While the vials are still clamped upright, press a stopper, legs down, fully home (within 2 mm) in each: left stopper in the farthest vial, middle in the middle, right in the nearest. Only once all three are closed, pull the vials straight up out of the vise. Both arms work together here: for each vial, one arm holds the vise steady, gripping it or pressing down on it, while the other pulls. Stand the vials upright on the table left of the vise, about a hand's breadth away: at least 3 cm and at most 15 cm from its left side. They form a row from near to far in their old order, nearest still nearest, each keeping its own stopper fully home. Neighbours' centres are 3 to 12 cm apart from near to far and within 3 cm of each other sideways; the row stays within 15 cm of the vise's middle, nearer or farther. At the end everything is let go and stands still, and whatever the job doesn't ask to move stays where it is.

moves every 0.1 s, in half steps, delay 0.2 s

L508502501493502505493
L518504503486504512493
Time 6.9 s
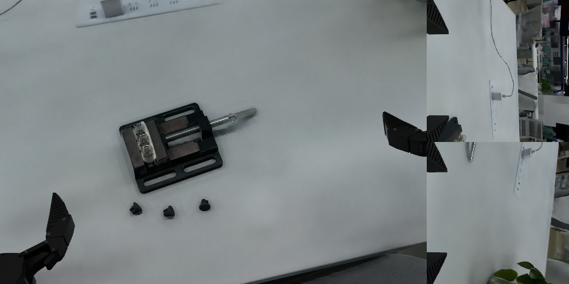C562 R574661346462558572588499547108e595654226 L433668314492530595600500508108e451655168

L531496507479506517486e440498523
L540496506475508520489e431500542
L545494509474512522486
L549496509473512520490
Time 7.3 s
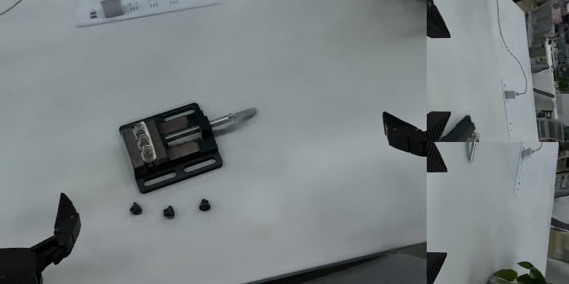C562 R574661346462558572588499547108e595654226 L436670313491542590599510506098e445655172

L549494511473512520487
L549490513475514520490
L547494513475516518486
L545498513479518517490
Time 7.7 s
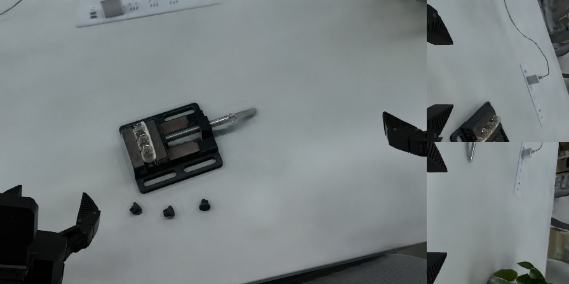C562 R574661346462558572588499547108e595654226 L443672314490558581597523496085e437656185

L529494510486510510494
L519500505478506513490e397426604
L519498507469508518492e399404636
L527498506463516521489e407386660
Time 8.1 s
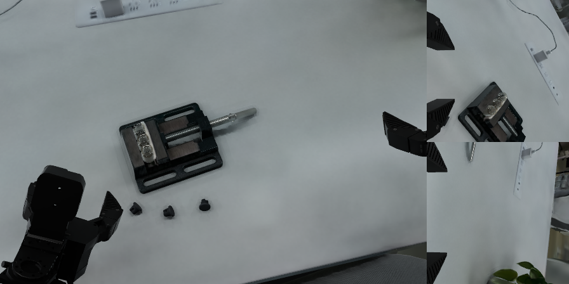C562 R574661346462558572588499547108e595654226 L454674315493568573593531481071e428652204

L532496505456520524493e427374673
L528496504451522527500e450366674
L525498508449522529500e472362670
L519500511451524527500e491362654
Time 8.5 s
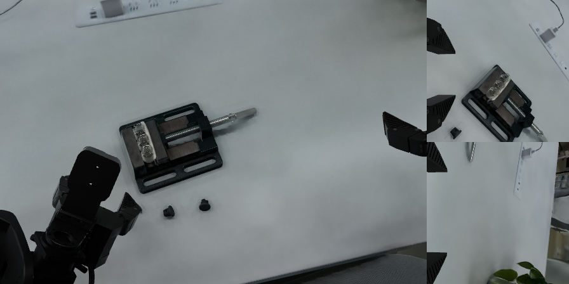C562 R574661346462558572588499547108e595654226 L462676315495578563589532467061e419641221

L512502516460520524500e505374626
L499500520481510517500
L512510504485510508500
L516512500483512504500
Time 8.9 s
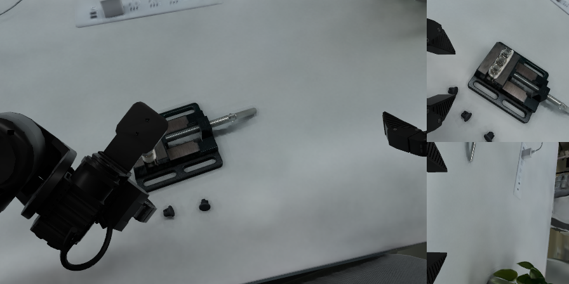C562 R574661346462558572588499547108e595654226 L468677317491591540578532446060e417620245

L513504506487512504500
L507504505489510506500
L504502503493506505500
L504506503493504503500
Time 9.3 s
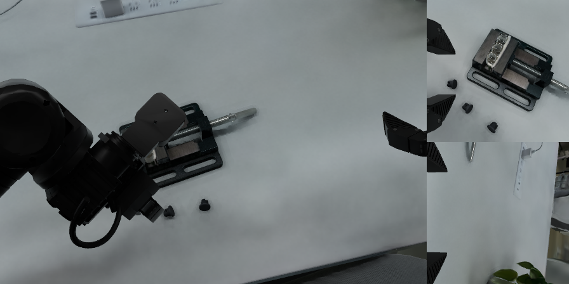C562 R574661346462558572588499547108e595654226 L471679317491595531573527437060e420612253

L506512501490506502500e509466518
L508510501490510502500
L499502504495506503500
hold
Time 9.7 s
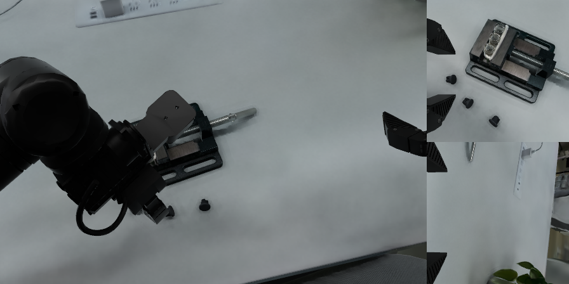C562 R574661346462558572588499547108e595654226 L473681317491597525569524432060e422606256

Le497484504
Le497484504
hold
hold
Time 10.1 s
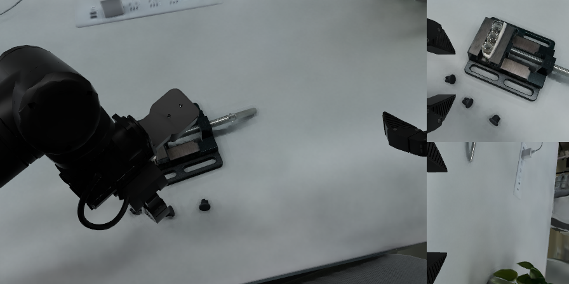C562 R574661346462558572588499547108e595654226 L473681317491597523568523431060e423603258

hold
hold
L500512500500500500494
L502520500500500500494
L503532496498500500488
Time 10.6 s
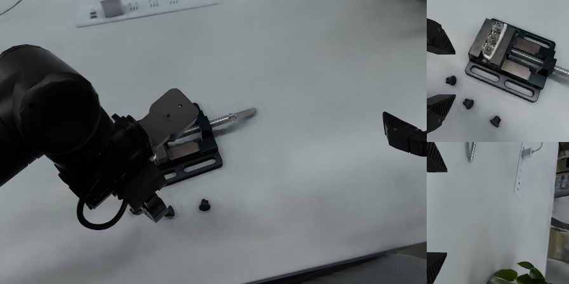C562 R574661346462558572588499547108e595654226 L473681317490597524568524431059e423603258

L503538494498500500488e498488502
L505540497498500500488e495482503
L494534501500502502488
L496528499500500500488
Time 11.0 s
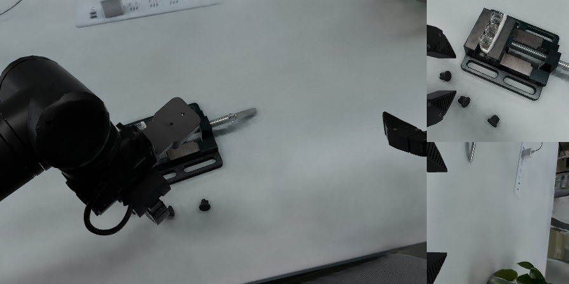C562 R574661346462558572588499547108e595654226 L474687317491597523569523431047e423603258

L501526496500500500488
L501520496500500500491e499482504
L503512496500500500494e499472506
L493500503502502502488
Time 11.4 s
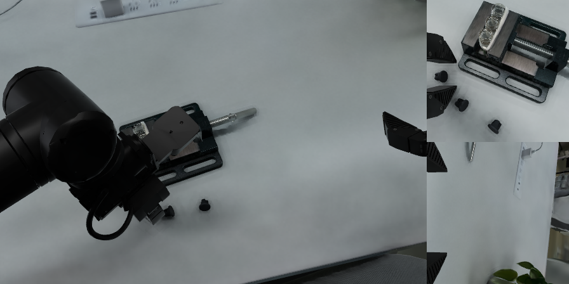C562 R574661346462558572588499547108e595654226 L473693317491597523569523431032e423603258

L496500501500502502488
L498500500500500500488
L500500502500500500488
L500500502500500500490
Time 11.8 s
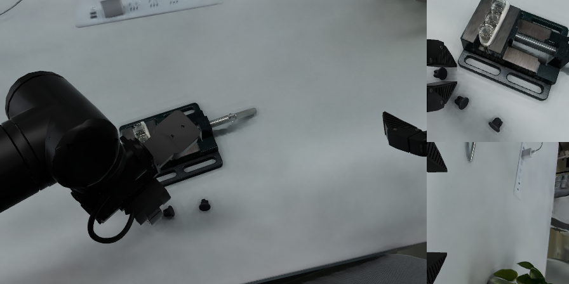C562 R574661346462558572588499547108e595654226 L473694317491597523568523430021e423600258

L500500502500500500491
L500500500500500500494
L500500500500500500494
L500490500500500500504
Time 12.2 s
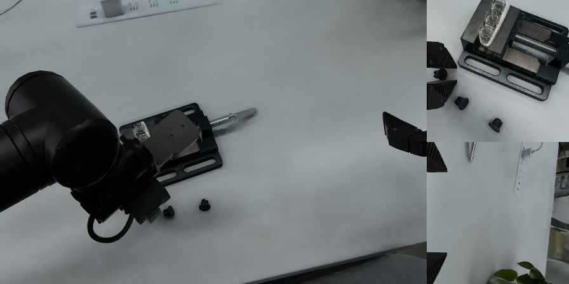C562 R574661346462558572588499547108e595654226 L473694317491597523568523430017e423600258

L500482500
L500466502
L499454504
L499468506e497468504
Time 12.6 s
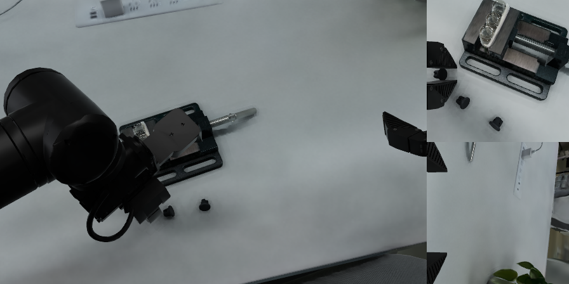C562 R574661346462558572588499547108e595654226 L473691316491597523568523430017e423598259

L499488504e497476504
L496500497
hold
hold
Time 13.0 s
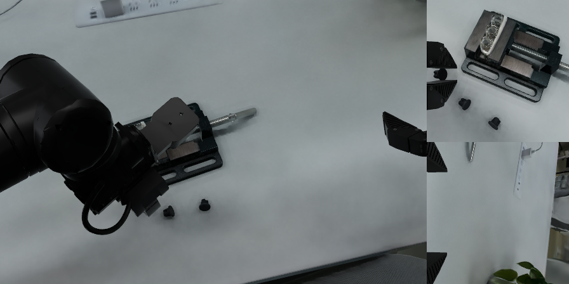C562 R574661346462558572588499547108e595654226 L473686317491597523568523431017e422594259

hold
L500492502509496497500
L499484504517492492500
L501478506524490487500
L505474509529488484500
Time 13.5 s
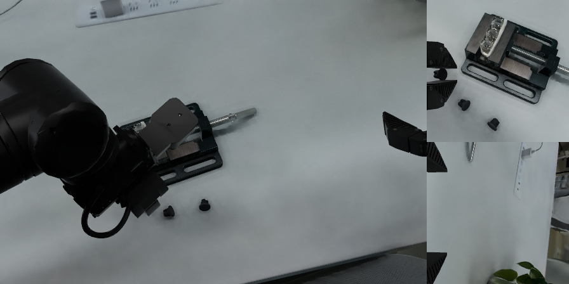C562 R574661346462558572588499547108e595654226 L473685318491596528570526433017e419594257

L504472515531488480500
L503474521531488480500
L502478525529488480500
L504480525530488478500
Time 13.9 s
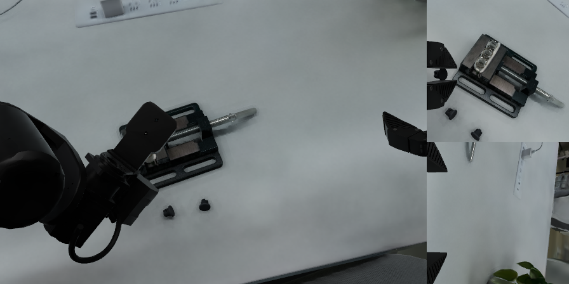C562 R574661346462558572588499547108e595654226 L472679322499588547579530446017e408598248

L500484524530490478500
L502488525528490478500
L502492527528490476500
L502492529528492474500
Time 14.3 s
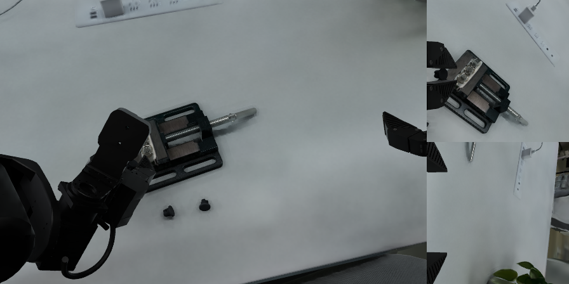C562 R574661346462558572588499547108e595654226 L472674329506574567587529460017e401603238

L498498528526492474500
L498500530524494473500
L496506530524494475500
L492510527522494477500
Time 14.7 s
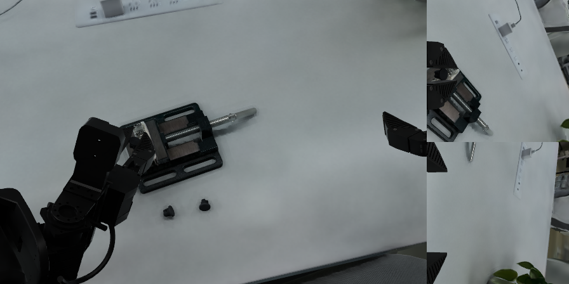C562 R574661346462558572588499547108e595654226 L473670337514556582594519470017e398610230

L496514514513496484500
L496516512510498487500
L500508516514498486500
L496514514512498488500e516538490
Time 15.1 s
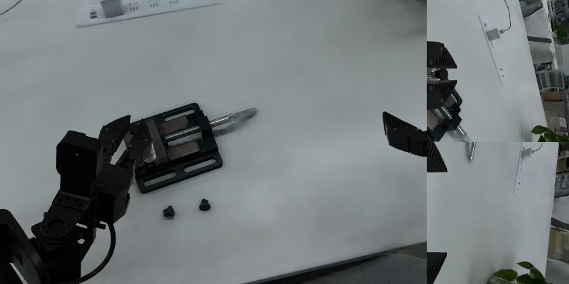C562 R574661346462558572588499547108e595654226 L472670342519541589596509475017e400617227

L498512512510498487500
L496512512510498487500
L499516510510500487500
L497520506510500489500
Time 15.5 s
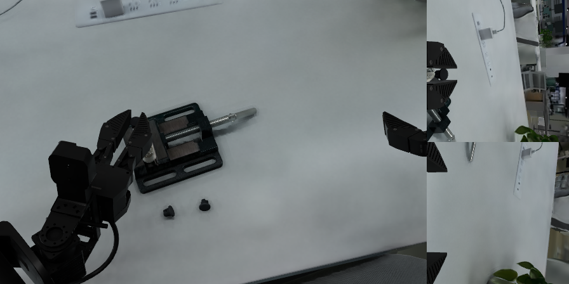C562 R574661346462558572588499547108e595654226 L472671345522530593597502477017e402623225

L495514503505498495500
L496510499
hold
hold
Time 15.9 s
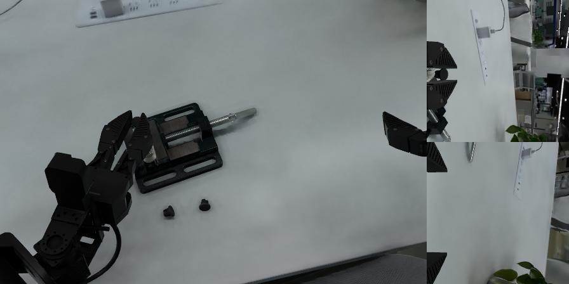C562 R574661346462558572588499547108e595654226 L472673346523524594597498477017e405627225

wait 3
L500506500
L500510502
L500512500
L502512498
L500510500
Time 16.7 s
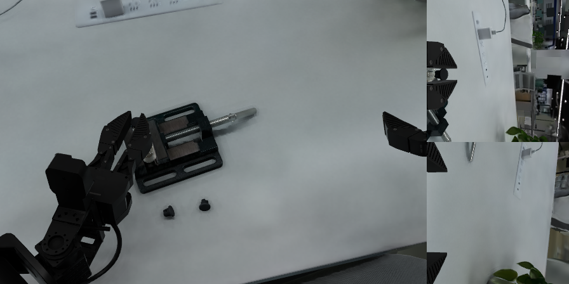C562 R574661346462558572588499547108e595654226 L471674346522524595597498477017e406628225

L500508500
L500508500
L502510500
L502514502
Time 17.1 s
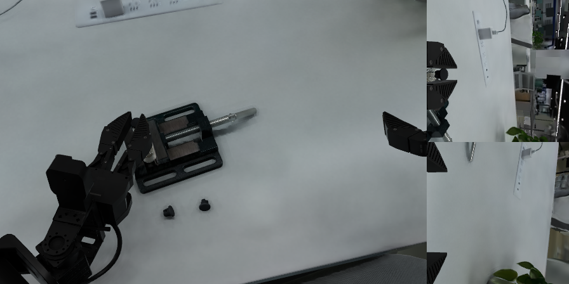C562 R574661346462558572588499547108e595654226 L471675347523523595597498477017e406628225

L500516500
L500512500
L500506500
hold
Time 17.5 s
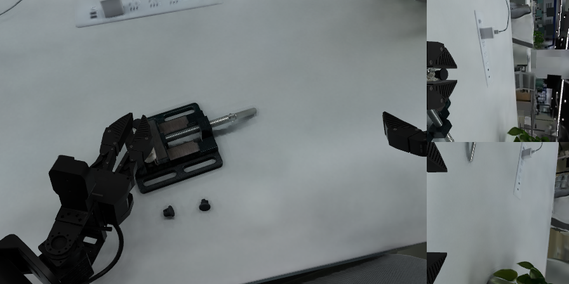C562 R574661346462558572588499547108e595654226 L472677347523524595597498477017e407629226

hold
hold
L500498498500500500514
L500496498500500500509
L498484498500500500506
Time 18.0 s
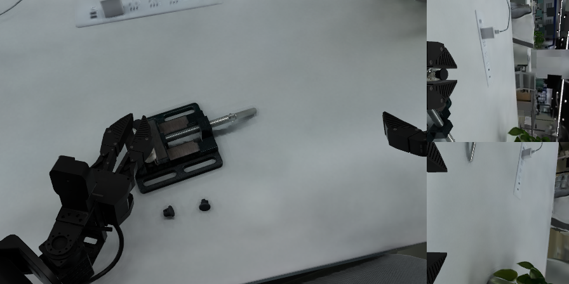C562 R574661346462558572588499547108e595654226 L472678347523524594597498477018e408629226

L498474500
L500474502
L500480502
L498492502500500500482
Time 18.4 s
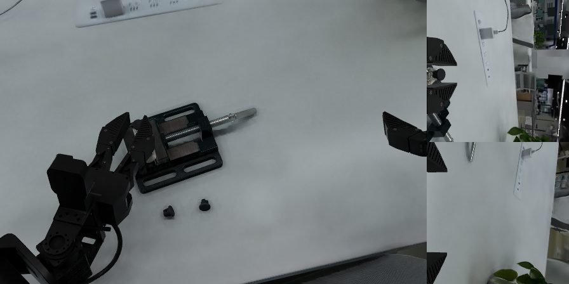C562 R574661346462558572588499547108e595654226 L472675347523524594597498477026e406628225

L498498502500500500482
L500506502500500500487
L500514502
L502518500
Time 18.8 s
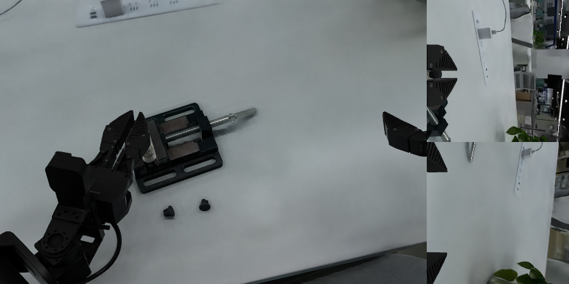C562 R574661346462558572588499547108e595654226 L471674347523524594597498477009e406628225

L502522498
L502516498
L501514496
L503500496
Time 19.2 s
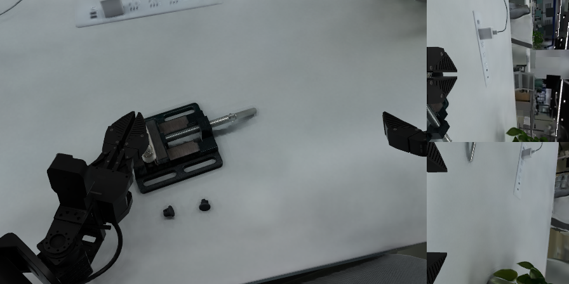C562 R574661346462558572588499547108e595654226 L471676348522523595597498477006e407629226

L503492496
L505484493495502507500
L505476491490504515500
L511470483483508522507
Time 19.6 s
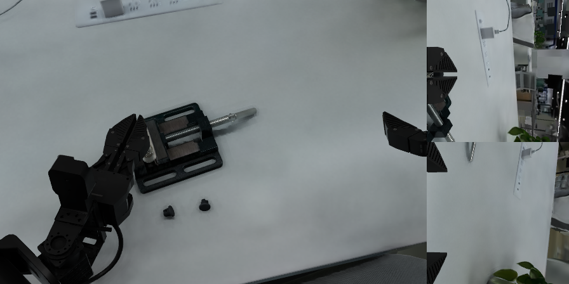C562 R574661346462558572588499547108e595654226 L472677347523525594597498477006e406628226

L513470480480510527507
L518472476479512529511
L520480475480512527507e487462516
L520486473480512527509e495468519
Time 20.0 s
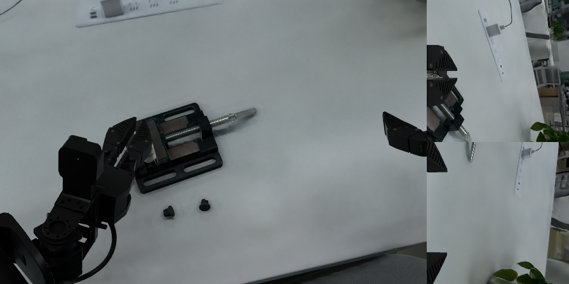C562 R574661346462558572588499547108e595654226 L473674343521542588595511472012e401619227

L518486474480514527507
L520486477480516525509
L517488478480516525507
L515494478478516525509
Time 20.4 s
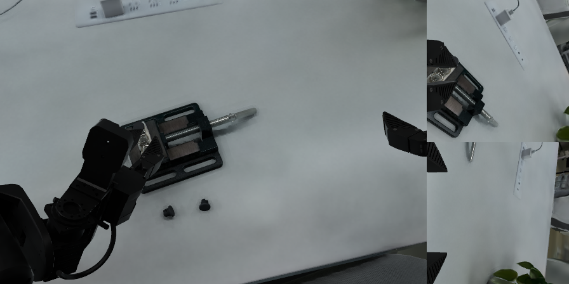C562 R574661346462558572588499547108e595654226 L476674336519561577589524460022e400612232

L515494478478518523506
L513500478478520523509
L513504478476520523506
L513504478477520521509
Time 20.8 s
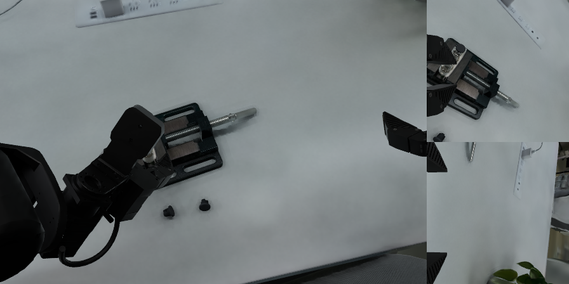C562 R574661346462558572588499547108e595654226 L479675330516576563578530445031e404605241

L511504479477520521507e540474546
L509508477475520520508e544474545
L515506480475520517506
L511508481477522517500
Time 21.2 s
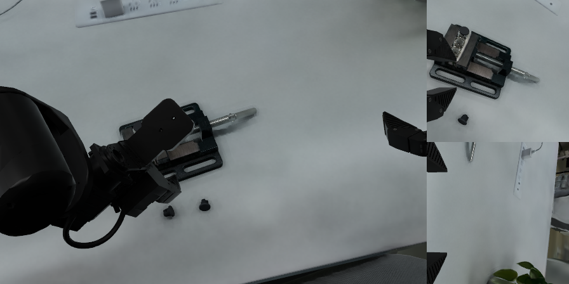C562 R574661346462558572588499547108e595654226 L482677324511588545564529428040e411599250

L507512479475522517500
L508514477473522516500
L505514482478520513500
L500510490486514510500e534458519
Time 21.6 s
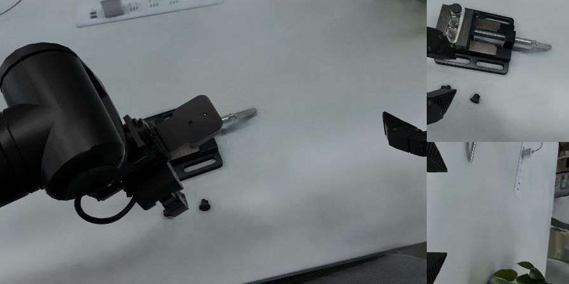C562 R574661346462558572588499547108e595654226 L486680319507596526548519414045e421592259

L497508493487512508500e530460517
L497508493487512508500
L499510494487512506500
L499508492489510504500
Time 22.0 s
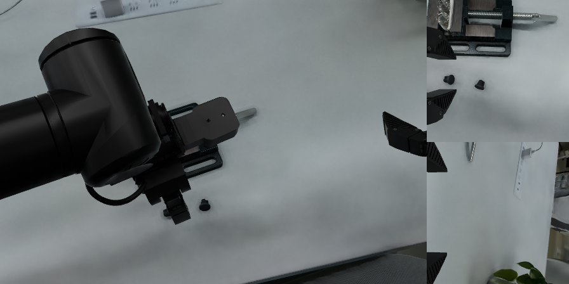C562 R574661346462558572588499547108e595654226 L487682316504599513537511408045e429585263

L496508497489510506500
L499512496487512506500
L498510500489510504500
L496504501
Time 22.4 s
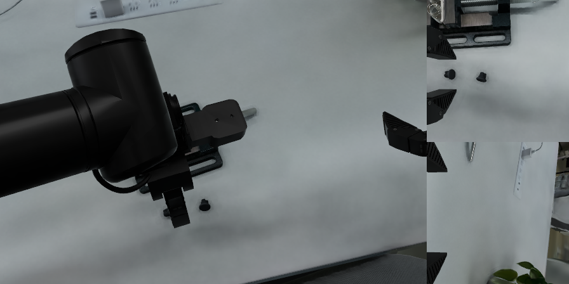C562 R574661346462558572588499547108e595654226 L488684314501600503529503404045e434582265

L495498503
hold
hold
hold
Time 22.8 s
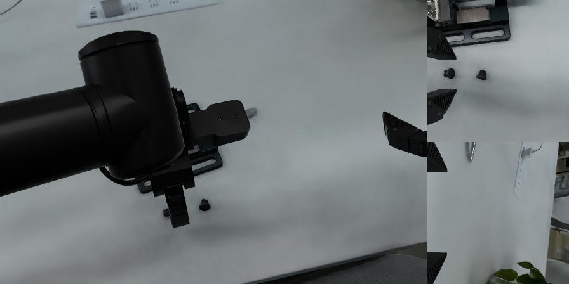C562 R574661346462558572588499547108e595654226 L487685314500600500526500403045e437582266

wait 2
L500510500500500500494
L500520500500500500494
L500534500500500500488
L500538498500500500488
L500534498500498500490
L500528500500498500494e496534497
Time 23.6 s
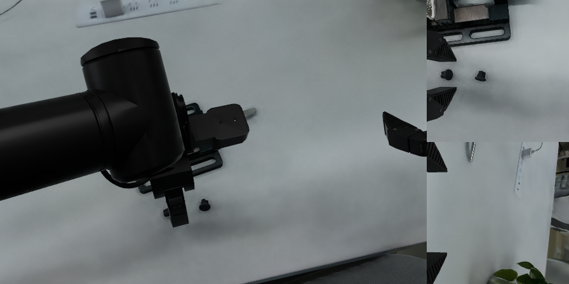C562 R574661346462558572588499547108e595654226 L487689314500600500526500403036e438584266

L500518500e494528497
L505512495
L502506498500500498494
L502504500500500500494
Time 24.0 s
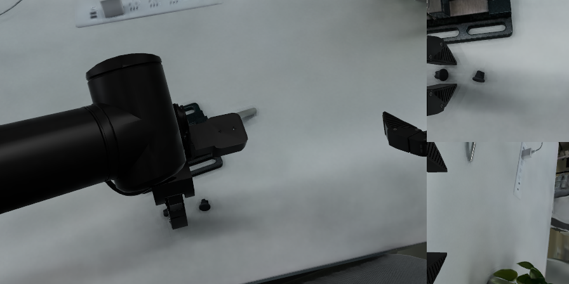C562 R574661346462558572588499547108e595654226 L487694314499600500527500404028e438589266

L502502500500500500488
L502500500500500500488
L500502498500500500488
L500502498500500500491
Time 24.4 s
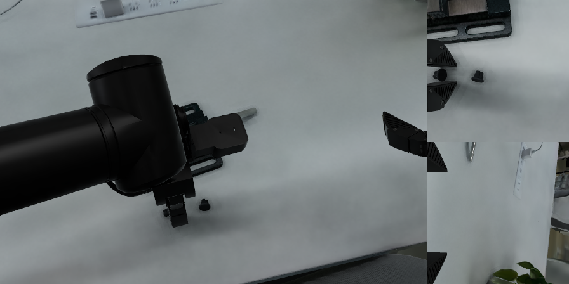C562 R574661346462558572588499547108e595654226 L487694314500600500526500404020e438589266

L500500498500500500494
L500500498500500500494
L500492500500500500504
L500484500
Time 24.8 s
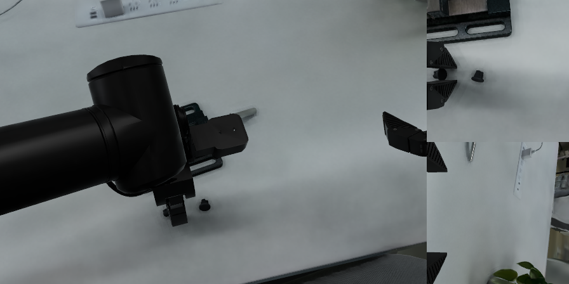C562 R574661346462558572588499547108e595654226 L487694314500600500526501404017e438589266

L500466502
L501452504
L501464506
L501484504e492500497
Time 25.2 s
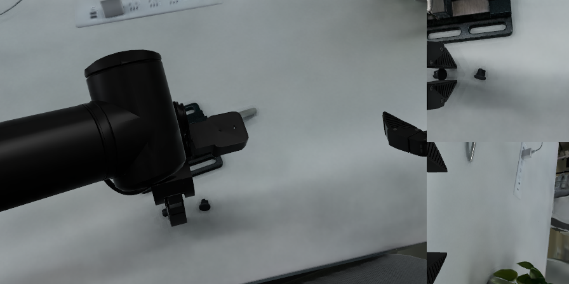C562 R574661346462558572588499547108e595654226 L487690313499600500527500404017e437587266

Le494508497
L505500497
hold
hold
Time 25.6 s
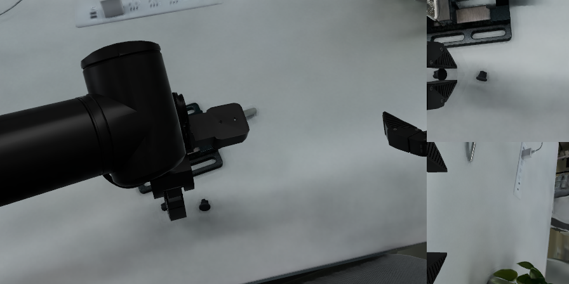C562 R574661346462558572588499547108e595654226 L487687314499600500526501404017e436586266

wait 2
L499492504509494497500
L499486504515488496500
L499480504520480491500
L501476506526476488500
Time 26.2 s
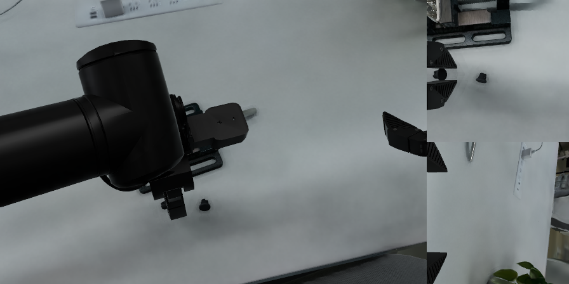C562 R574661346462558572588499547108e595654226 L487686315500600505529505405017e434588265

L496474512528476486500
L500474514526476486500e450530468
L497478518525476483500e452522469
L490478525527476484500
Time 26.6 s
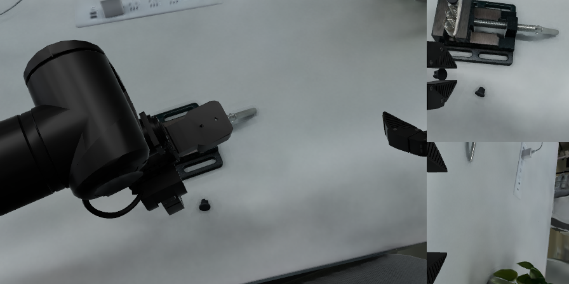C562 R574661346462558572588499547108e595654226 L485681317505597524546519413017e423595259

L487484520527476484500
L491486521525478482500
L491488521525478480500
L489490523525478480500
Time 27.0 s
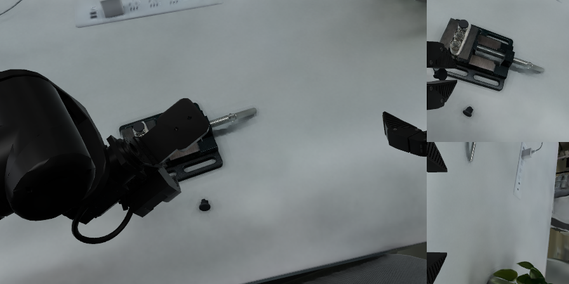C562 R574661346462558572588499547108e595654226 L483677323509589544563529428017e413601251

L489494521524480477500
L487492522524482477500
L485494520524482477500
L487496522524482475500
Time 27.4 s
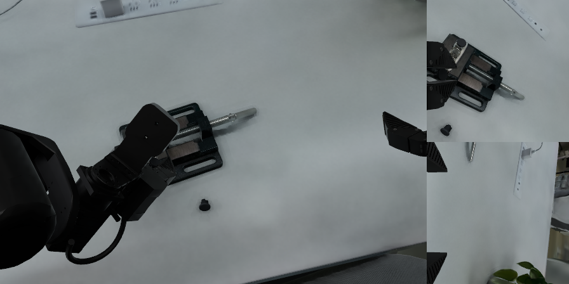C562 R574661346462558572588499547108e595654226 L481674329514577562577531445017e406608241

L485502520522482473500
L485502520522484473500
L485506520522486473500
L485508520518486476500
